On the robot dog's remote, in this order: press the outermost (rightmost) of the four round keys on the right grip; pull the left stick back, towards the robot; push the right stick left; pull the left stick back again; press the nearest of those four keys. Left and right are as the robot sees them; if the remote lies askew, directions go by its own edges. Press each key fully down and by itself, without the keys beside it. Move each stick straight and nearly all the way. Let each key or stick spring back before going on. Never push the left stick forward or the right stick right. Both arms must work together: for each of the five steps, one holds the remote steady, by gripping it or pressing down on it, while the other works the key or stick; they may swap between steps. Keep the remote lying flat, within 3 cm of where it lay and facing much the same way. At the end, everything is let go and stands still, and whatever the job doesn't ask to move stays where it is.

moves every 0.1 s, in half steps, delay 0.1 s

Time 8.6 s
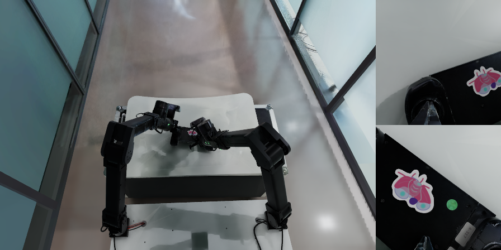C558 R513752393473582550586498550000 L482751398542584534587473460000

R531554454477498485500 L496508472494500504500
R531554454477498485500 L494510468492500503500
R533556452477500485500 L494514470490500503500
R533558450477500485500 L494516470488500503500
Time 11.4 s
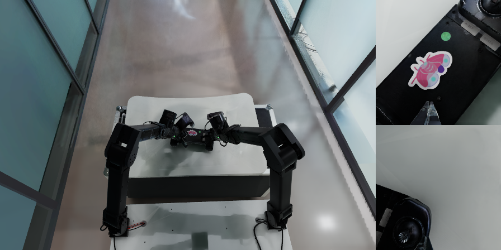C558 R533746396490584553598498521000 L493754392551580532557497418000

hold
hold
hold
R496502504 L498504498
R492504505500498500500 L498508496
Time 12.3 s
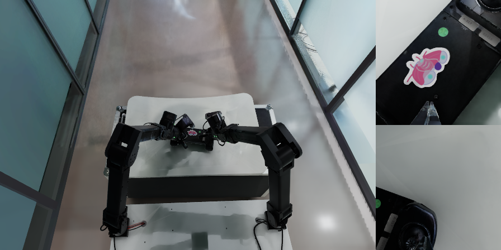C558 R530746397490584553598497522000 L493756392551580532556497417000

R478498503502498504500 L474542470483496515500
R476498502502498506500 L470550464479496517500
R470496502501496508500 L468552462479496517500
R466494504501494508500 L468554460479496517500
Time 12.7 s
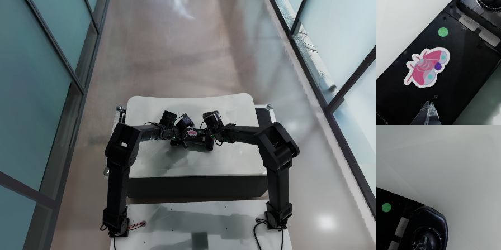C558 R527746398489584553598498522000 L493756392550580531556497417000

R470492502501494508500 L467554458479496519500
R474492500501494510500 L465556458477496519500
R490498497500496506500 L466554460479496519500
R506502494498500502500 L468552460479496517500
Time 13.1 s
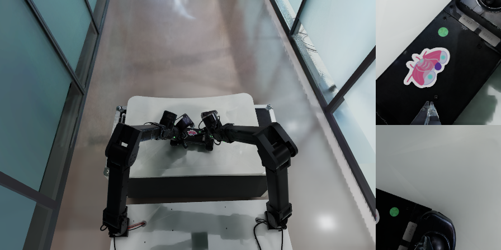C558 R526746398489583554597499522000 L493756392550581531556497417000

R522504493498500498500 L470548464481496515500
R539504492498502496500 L474544468483496513500
R531490486 L481532479489496509500
R519480479 L489518487494498506500
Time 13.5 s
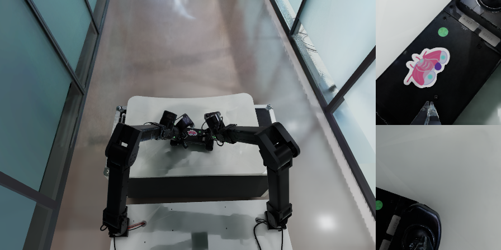C558 R532747396491584553598497520000 L493756392551580531556497417000

R502474468502492502500 L494504494498498502500
R493474459502490502500 L502492502500500498500
R472482466502484502500 L492468507494486498500
R459490477502478502500 L483446511488476495500
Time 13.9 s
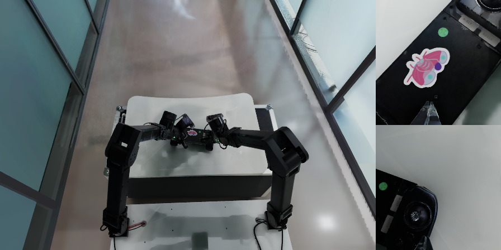C558 R530743391488584553597498525000 L493755391550581531557496418000

R448500497502474502500 L468430530484464493500
R441506510504474502500 L455434543481458491500
R441514518506474502500 L451464547476454492500
R443520518506474502500 L455486547474454492500
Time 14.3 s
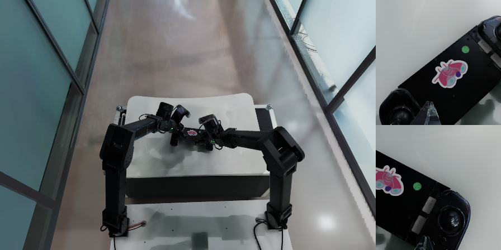C558 R520745391480583552592498539000 L487743398547581535574485435000

R453522515504476502500 L468510536476458492500
R461522510504480504500 L474526524476462492500
R476518504504486502500 L485524513484472495500
R486514503504490502500 L490518505490480497500
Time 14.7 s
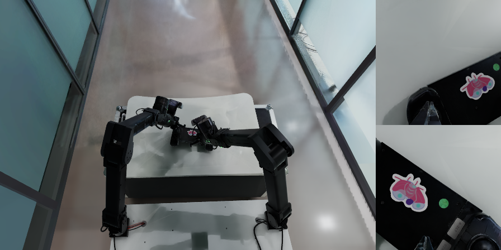C558 R513750393474582551587498549000 L483747402543584534586474456000

R492504503502494502500 L494506504496488500500
R494500502 L496504502498494500500
hold
hold
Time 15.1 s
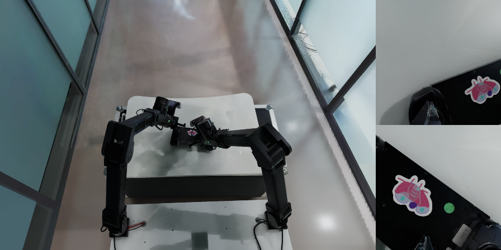C558 R513750394473582551587497549000 L483747402542584535587473459000

hold
hold
hold
hold
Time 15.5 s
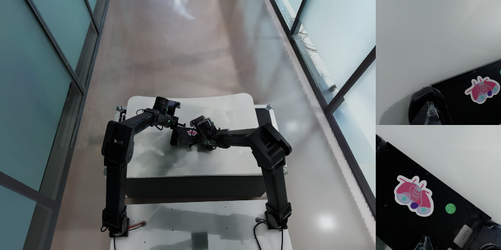C558 R513750393473582551586498550000 L483747402542584535587473459000

hold
R500504500 L498506500
R500510498 L498512498
R502514494 L497512492
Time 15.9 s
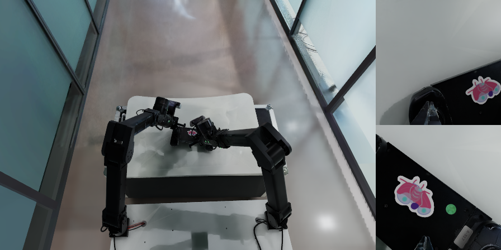C558 R512751394472581551586498550000 L483748402542584535587473460000

R504518492498498498500 L497508488
R511526483490498493500 L497504484498498500500
R520536473485498491500 L495500480
R524542465483500489500 L496504474496500502500
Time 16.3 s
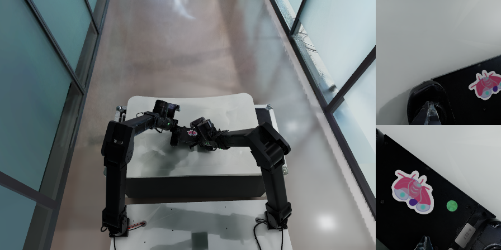C558 R513752393472582550586498551000 L482751399542584535588472461000

R529550458479500485500 L496506472494500504500
R531552456479500485500 L496508470494500504500
R531552454479500485500 L496508470494500504500
R533554452477500485500 L496512472492502503500
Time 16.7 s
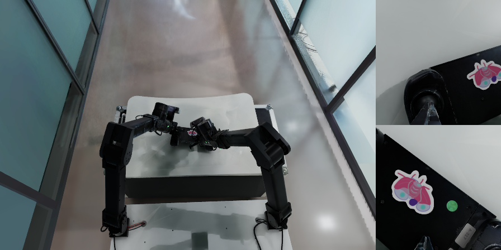C558 R513752393472582550586498551000 L481751396541584535588473461000

R535556450477500483500 L496514472488502503500
R533554452477500485500 L501508488492502501500
R531552456479500485500 L504500504496502500500
R529548460481500487500 L505494516500502500500
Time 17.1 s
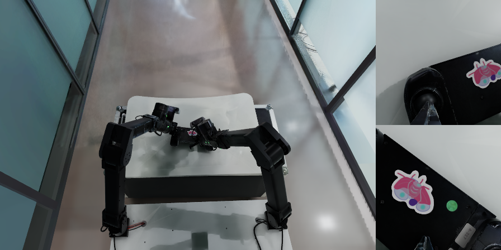C558 R513752393472582550586498551000 L482751396540585534588473462000

R526544464483500487500 L506486524502502498500
R518530475489500491500 L507480520
R509516487494500496500 L509478513
R504502496500500498500 L518476497506514502500
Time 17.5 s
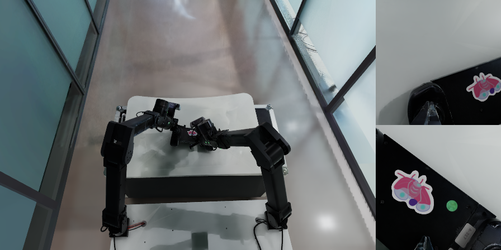C558 R513752393472582550586498551000 L483748401541584535588473461000

R498488504504500502500 L527476484512526505500
R508468499510510505500 L532486470516534507500
R516448495514518507500 L532494466518538505500
R535444488520526507500 L532508466520538505500
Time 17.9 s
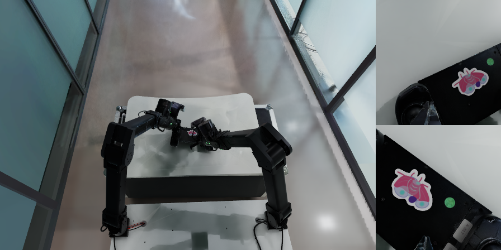C558 R514749392473580554588497548000 L487747397543583534581480445000

R551454483520528507500 L532514470522540505500
R555478479520530507500 L532514476522540505500
R547490483521530509500 L527514480522538505500
R529502492517526509500 L521514487518530503500
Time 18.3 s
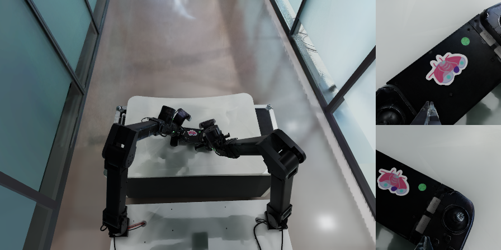C558 R524744387480572566594496532000 L491751393548582533567491426000

R516506501515522509500 L515516491514526503500
R508508504512516507500 L510512497510518501500
R508514501508510503500 L506510496506512500500
R504506502504506502500 L506504498504506500500
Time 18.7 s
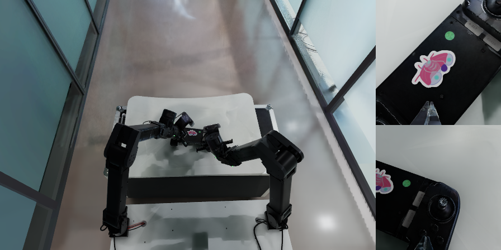C558 R527746387484567573597497524000 L492754392550580533558497419000

L504500498
L504498498
hold
R502496502
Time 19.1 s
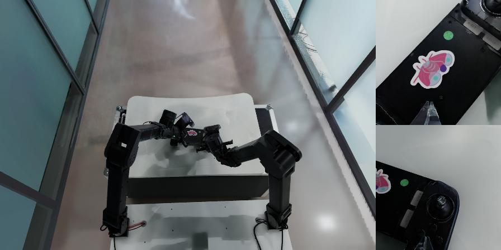C558 R527746387485567573597497523000 L493754392550580533558497419000

R502498500
hold
hold
hold
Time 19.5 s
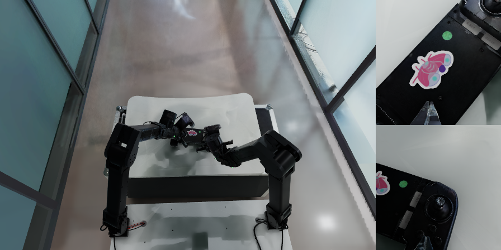C558 R527746387485566573598497522000 L493754392550580533557498418000

R500502498 L502502496
R498506498 L502508494
R500508498 L501512492498500500500
R500510498 L498514494
R500508500 L489524485492498505500
